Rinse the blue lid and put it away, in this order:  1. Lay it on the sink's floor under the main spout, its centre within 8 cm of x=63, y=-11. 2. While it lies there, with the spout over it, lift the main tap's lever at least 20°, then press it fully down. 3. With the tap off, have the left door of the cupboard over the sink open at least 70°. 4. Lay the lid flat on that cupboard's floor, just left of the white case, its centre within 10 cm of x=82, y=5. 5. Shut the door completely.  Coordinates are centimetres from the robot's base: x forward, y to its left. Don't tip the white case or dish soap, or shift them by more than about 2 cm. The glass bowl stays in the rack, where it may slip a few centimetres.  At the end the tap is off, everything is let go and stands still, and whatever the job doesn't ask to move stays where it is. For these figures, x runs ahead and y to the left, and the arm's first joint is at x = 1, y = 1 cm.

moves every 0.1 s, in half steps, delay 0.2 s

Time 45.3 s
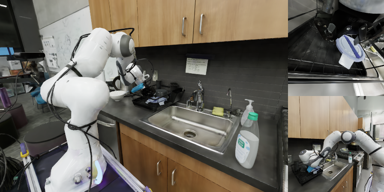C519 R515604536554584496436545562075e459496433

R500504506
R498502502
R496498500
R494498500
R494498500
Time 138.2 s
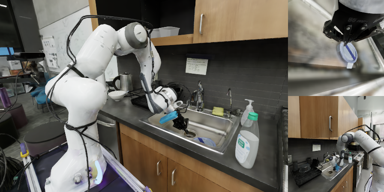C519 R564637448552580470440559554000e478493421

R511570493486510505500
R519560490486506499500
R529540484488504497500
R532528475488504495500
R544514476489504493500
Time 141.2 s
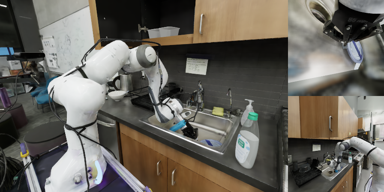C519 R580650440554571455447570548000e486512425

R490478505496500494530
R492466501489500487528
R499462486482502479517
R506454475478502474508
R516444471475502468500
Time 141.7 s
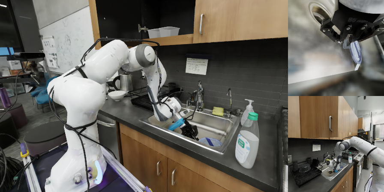C519 R578647443557567452450575543030e483512427

R522438470475502466500
R528434468475502464500
R531436463475504464500
R533442463477504466500
R531454463480502470500
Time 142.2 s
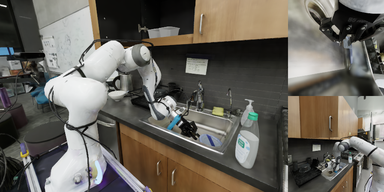C519 R580638441566550444461587532030e479513431

R530462468482502471500
R524474472488500477500
R520484478493500483500
R513494483497500488500
R509500487499502490500
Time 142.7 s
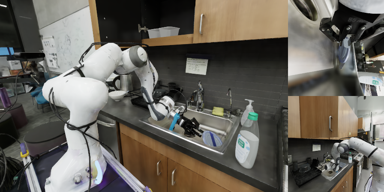C519 R584630437571534439473594521030e475515434

R507502489501502492500
R505506492504500494500
R503508492504500494500
R501508492
R502510494
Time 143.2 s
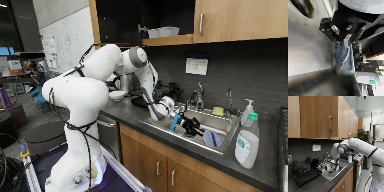C519 R585629436572531438476595520030e475516434

R502510494
R502510494
R502510494
R500510494
R500510494
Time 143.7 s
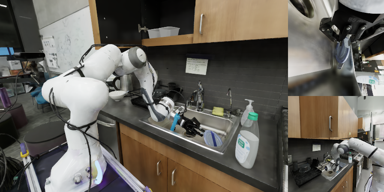C519 R585629436573530438477595520031e475516434

R500510494
R511490485502500502532
R522472474502500502532
R520474476504500502529
R507482487504500504519
R498500496511498511509
R492512503515496515500
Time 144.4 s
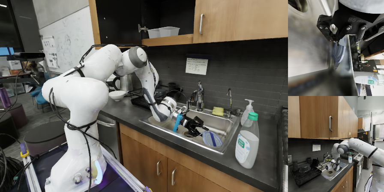C519 R590627431572529437479596520062e476516434

R492516503517496517500
R490506501513496515500
R488502501513498515500
R486502503513498515500
R484504503513496515500
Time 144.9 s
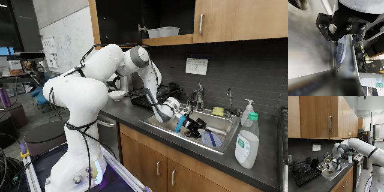C519 R592631431572536440474593525062e478516432

R484506503513496517500
R482506503513496517500
R482502503511498515500
R479496508509498513500
R477490510507498509500
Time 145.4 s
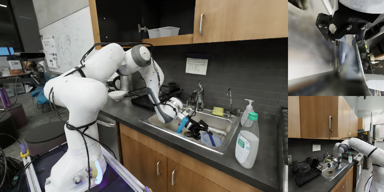C519 R593634429570543443469590530062e481515430

R477488512505498510500
R475486512505498508500
R477488512505498508500
R479486512505498508500
R487486507502498506500
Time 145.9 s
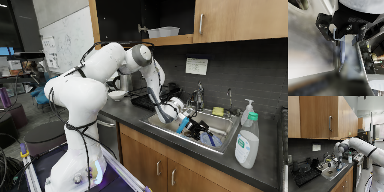C519 R592634430570545444467589531062e481513429

R494490502
R498496498
R502504498
R502506498
R504506500
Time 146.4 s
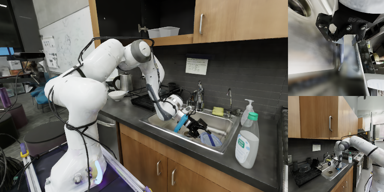C519 R590632430569548446464588532062e481509428

R504504502
R504504502
R504504502
R504504502
R504504502
R504504504
R506502504
R506500504
R506500504
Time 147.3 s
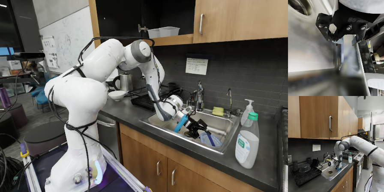C519 R590633430569548445464588532062e481509428

R504500504
hold
hold
hold
R500498498
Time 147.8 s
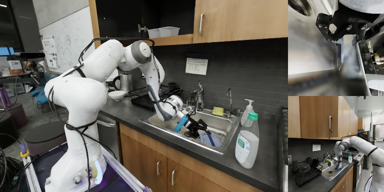C519 R590633431569548446464588532062e481510428

R500498496
R496502500500502498460
R492506505500502498460
R490508505500502498460
R487512509500502498460
R485514509500502498462
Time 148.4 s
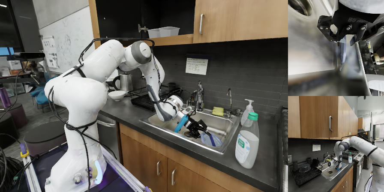C519 R590634431569548446464588532038e481511429

R483514511500502498472
R488508505500504498478
R490506503500504498478
R490504503500504498478
R490504503
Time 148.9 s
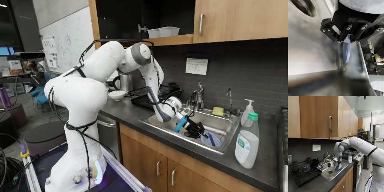C519 R589636432569548446464588531022e480512429

R490502503
R488502503
R488502503
R488502503
R490502503
R492502503
R496502500
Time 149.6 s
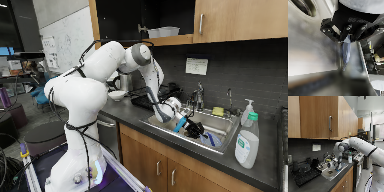C519 R588636433570547446465588532022e480512430

hold
hold
hold
hold
R492490505502500504490
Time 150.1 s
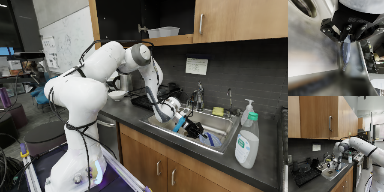C519 R588636433569547445465588532022e480512430

R485478513
R477466520504498506490
R470454526507498508490
R458440527513494511490
R446430524517490513490
R432424523523484516490
R422418522529478516490
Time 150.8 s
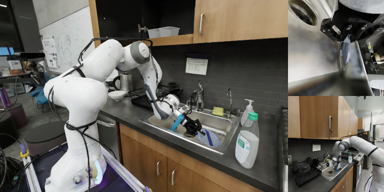C519 R584631440569552450463585538022e477505428

R415414521533474515490
R411414515537472515490
R407414511537472515490
R403416512537472515490
R420436502527480512490
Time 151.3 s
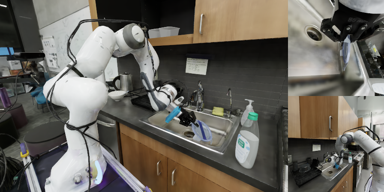C519 R575620447571564469453575546022e473490421

R439456493517488509490
R457476489509492507490
R469488490506494506490
R477492492504494504490
R481492493504494502490
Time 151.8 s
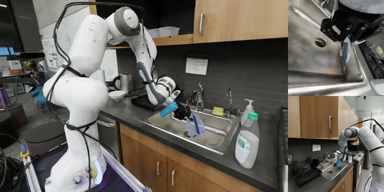C519 R568613448569569480447568551022e469478414

R485488493
R490488495
R494490498
R498496500
hold
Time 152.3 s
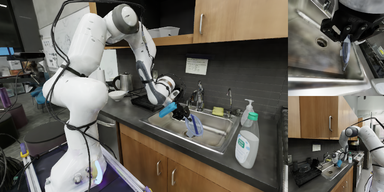C519 R565612447569570483445566551022e468477413

R502504502
R504504502
R504504502
R504504502
R504504502
R504504502
R504504502
R504504502
R475474488500496502490
R446446476502494504490
R419416462504490504490
R396394452506490506490
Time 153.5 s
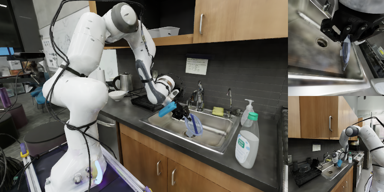C519 R563610446569570485444566550022e465472407

R385378445506488506490
R410404453504492506490
R410400451502490504490
R420388454498486502490
R424368458496480500490
